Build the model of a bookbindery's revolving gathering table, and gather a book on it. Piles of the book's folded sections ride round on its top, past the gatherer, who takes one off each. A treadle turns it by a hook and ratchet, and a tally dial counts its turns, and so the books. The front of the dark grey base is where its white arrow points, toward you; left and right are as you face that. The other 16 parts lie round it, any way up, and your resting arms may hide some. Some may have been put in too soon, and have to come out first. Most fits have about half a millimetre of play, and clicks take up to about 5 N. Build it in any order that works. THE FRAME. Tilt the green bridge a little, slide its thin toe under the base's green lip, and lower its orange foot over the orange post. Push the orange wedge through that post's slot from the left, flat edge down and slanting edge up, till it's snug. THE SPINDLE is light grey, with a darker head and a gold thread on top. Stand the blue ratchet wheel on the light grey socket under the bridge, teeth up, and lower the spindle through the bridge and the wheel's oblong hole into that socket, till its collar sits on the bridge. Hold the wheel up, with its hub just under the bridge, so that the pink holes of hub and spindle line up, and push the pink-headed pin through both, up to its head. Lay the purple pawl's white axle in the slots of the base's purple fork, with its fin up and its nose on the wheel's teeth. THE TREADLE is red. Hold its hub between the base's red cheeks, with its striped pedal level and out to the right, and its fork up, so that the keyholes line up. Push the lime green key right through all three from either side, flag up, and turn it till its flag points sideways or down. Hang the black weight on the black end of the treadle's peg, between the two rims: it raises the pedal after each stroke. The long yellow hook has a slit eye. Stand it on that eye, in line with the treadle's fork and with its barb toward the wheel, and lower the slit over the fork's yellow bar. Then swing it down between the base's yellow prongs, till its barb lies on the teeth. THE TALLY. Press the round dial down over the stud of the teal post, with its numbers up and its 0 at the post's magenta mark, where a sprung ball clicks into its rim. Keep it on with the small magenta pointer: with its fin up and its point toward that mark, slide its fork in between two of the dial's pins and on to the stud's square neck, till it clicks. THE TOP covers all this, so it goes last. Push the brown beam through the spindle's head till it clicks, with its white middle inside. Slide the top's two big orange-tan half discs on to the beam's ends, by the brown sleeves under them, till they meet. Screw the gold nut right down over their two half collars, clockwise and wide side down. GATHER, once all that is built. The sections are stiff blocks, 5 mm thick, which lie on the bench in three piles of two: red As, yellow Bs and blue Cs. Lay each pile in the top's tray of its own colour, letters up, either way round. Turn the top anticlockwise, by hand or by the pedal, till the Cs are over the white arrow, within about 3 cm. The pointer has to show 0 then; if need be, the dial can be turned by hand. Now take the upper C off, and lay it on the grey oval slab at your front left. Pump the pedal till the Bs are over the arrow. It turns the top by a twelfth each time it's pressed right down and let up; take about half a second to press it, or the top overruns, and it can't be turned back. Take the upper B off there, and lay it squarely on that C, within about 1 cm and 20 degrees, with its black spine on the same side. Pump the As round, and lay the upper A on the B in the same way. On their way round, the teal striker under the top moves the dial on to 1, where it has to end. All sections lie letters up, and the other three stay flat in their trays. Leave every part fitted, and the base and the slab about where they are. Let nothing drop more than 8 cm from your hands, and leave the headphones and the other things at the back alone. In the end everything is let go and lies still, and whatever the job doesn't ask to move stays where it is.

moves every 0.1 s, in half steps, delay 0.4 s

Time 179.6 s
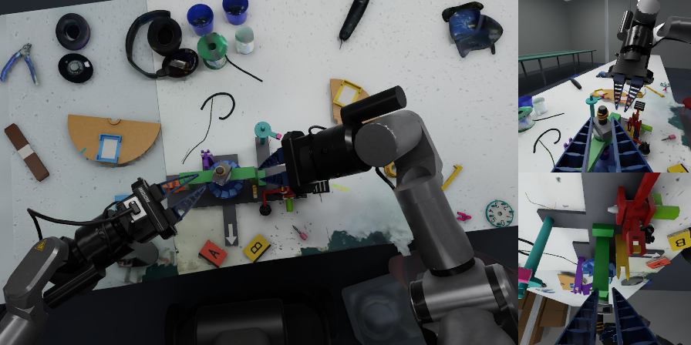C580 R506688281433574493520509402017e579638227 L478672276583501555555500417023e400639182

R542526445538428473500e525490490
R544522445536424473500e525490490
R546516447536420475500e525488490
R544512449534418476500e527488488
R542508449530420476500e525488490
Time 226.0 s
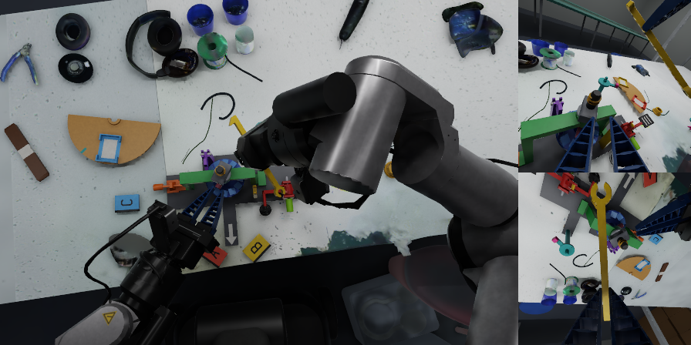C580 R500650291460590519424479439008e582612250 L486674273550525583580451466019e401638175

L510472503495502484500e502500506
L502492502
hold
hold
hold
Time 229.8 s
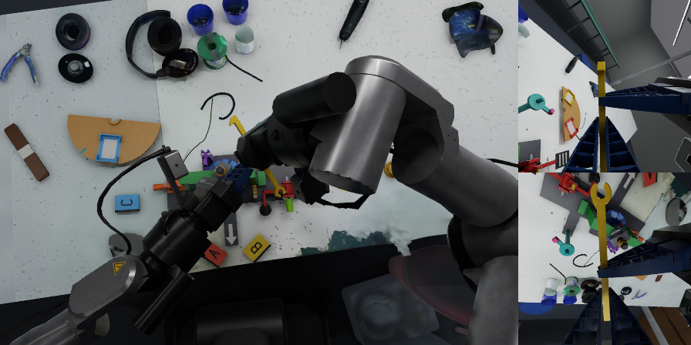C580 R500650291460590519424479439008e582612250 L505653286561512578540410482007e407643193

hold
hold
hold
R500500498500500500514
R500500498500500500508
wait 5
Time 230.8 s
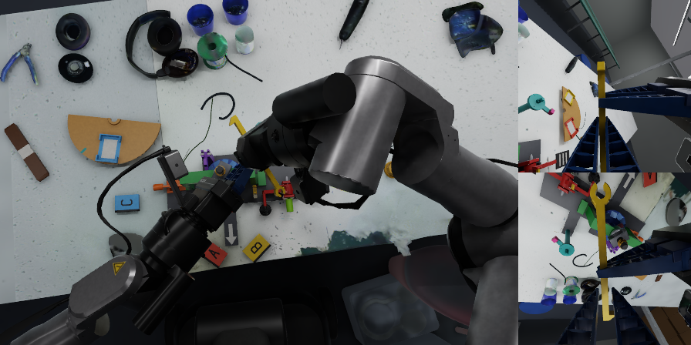C580 R500650291460590519424479439016e582612250 L505653286561512578540410482007e407643193

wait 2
R506490498
R510478497
R512474499
R510472499e516468505
R510472499e518464505
R512472501
R510472499
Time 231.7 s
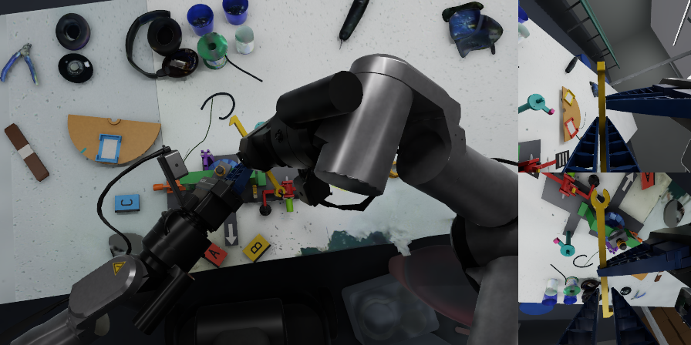C580 R501648290460590518424478439015e583611250 L505653286561512578540410482008e407643193

R510470499
R510472499
R506484500e512474503
R502494502e508478503
hold
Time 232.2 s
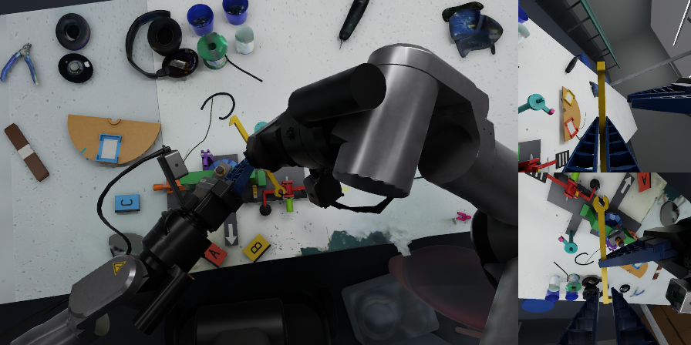C580 R504641289460590518424478439015e587605251 L505653286561512578540410482008e407643193

hold
hold
hold
hold
hold
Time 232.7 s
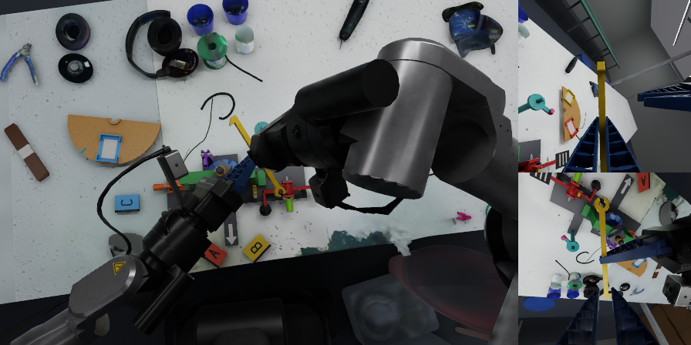C580 R505639289460590519424479439015e588602251 L505653286561512578540410482008e407643193

hold
Le498500500
L504500500500504498493e496496506
L506504502502510498493e493494512
L506508504502514498493e489490517
L504508506500514496493e486486523
L504508506498518496493e486484527
L504512504498522498493e484480531
L495512510496524496493e481476535
L489514507496526498493e481472537
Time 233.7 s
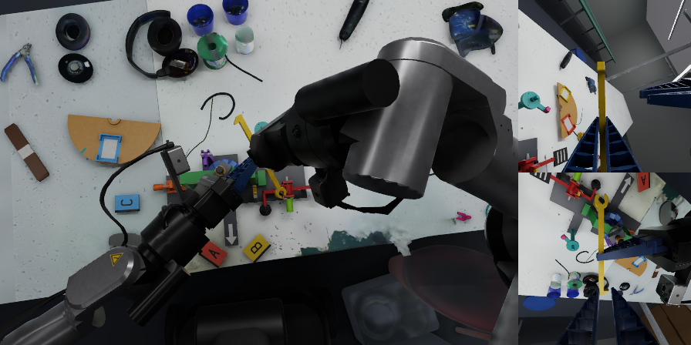C580 R505639289460590519424479439015e588602251 L506654286567510574536409479008e405641196

L479512509494526500493e479468537
L471508508488526497493e479466537
L463506509488526501493e481464537
L455502509486524503493e481462535
L449496508486522503493e482460533
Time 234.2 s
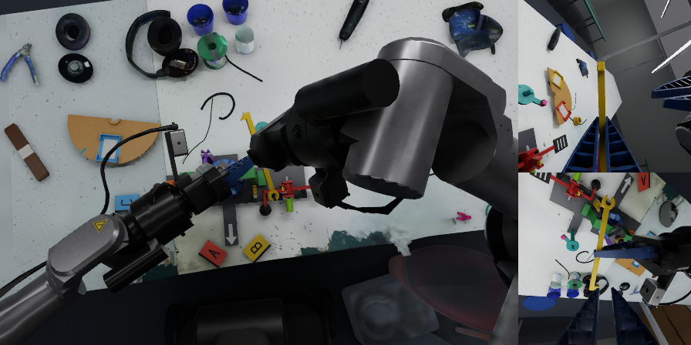C580 R505639289460590519424479439015e588602251 L506657287582510556527407476008e401635204

L443492506484522503493e484460531
L439488506482520503493e486460529
L437482505484518505493e486462527
L438478503484516505493e488462523
L442474504484512505493e489466519
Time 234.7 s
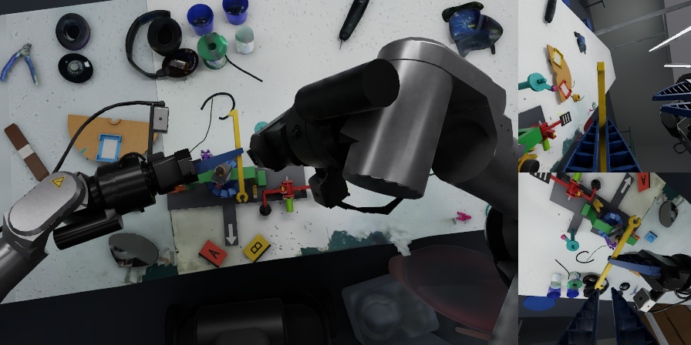C580 R505639289460590519424479439015e588602251 L496658287593516534522404484008e396626213

L446474502484510505493e491468515
L452476500488508503493e493474514
L460480501492506503493e493478510
L472482500494504502493e495484508
L484488501496502502493e498490504
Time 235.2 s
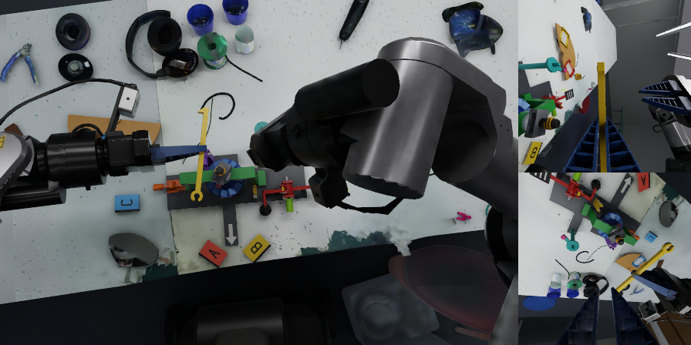C580 R505639289460590519424479439015e588602251 L481653287596523516524403497008e393617219

L494496500e500496502
L498498500
hold
hold
hold
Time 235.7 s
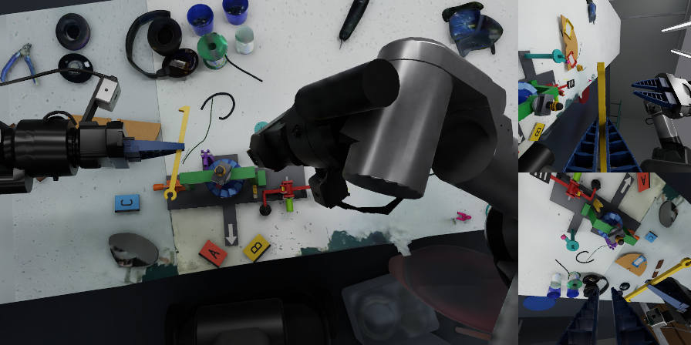C580 R505639289460590519424479439015e588602251 L473649286596526510526403503008e392612221

R496504494496498502500e496504502
R484518479483494507500e490520499
R463536459469486518500e482542497
R446548442456482529500e475562490
R435546431445482540500e467576482
R427534428440484552500e462586473
R424518436439490564500e457592461
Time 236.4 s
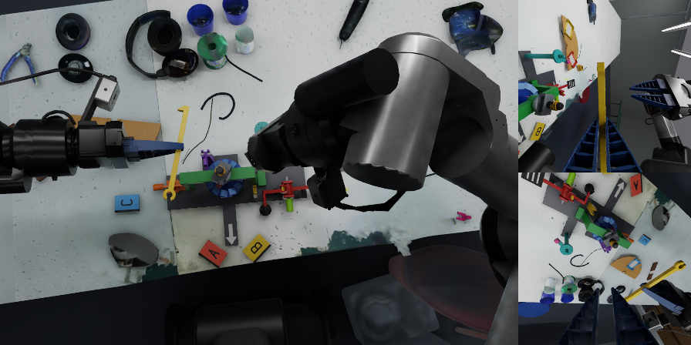C580 R502641286456589510428471437015e587605250 L473649286596526510526404503008e391612221

R427504453439500572500e454592450
R437496477440512576500e452588442
R454496501446522574500e451580436
R472504520453532567500e453570434
R488514531458538557500e457558437
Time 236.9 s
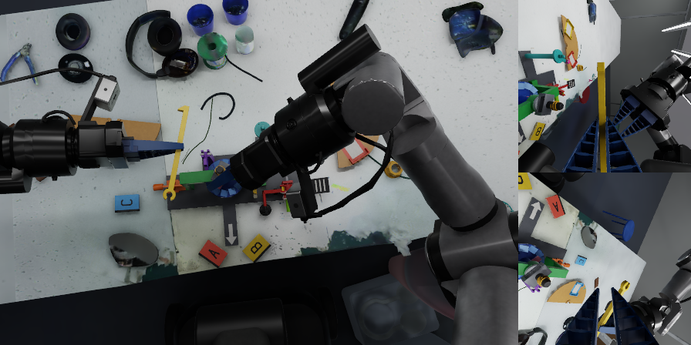C580 R484647269423553464464418455015e578624244 L473649286596526510526404503008e391612221

R500524534465536544500e462544443
R506528529472530530500e469530458
R505518516483518517500e482518473
R502510504494508506500e493508487
hold
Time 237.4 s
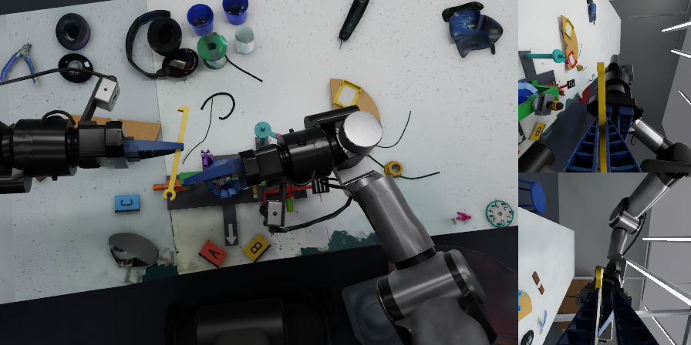C580 R476646273404484477517402494015e567641230 L473649286596526510526404503008e391612221

hold
hold
hold
hold
hold
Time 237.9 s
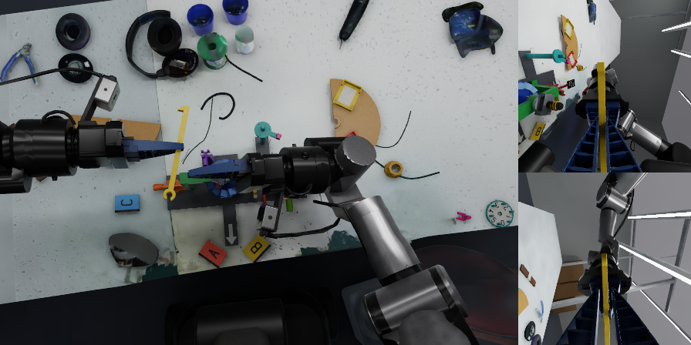C580 R476649276404473491527404502015e563645224 L473649286596526510526404503008e391612221

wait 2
R494498500500498502500
R488496499
R484494499500496500500
R486496497
R488496497
R488496497502498500500
R488498497
R488498499502496500500e503492514
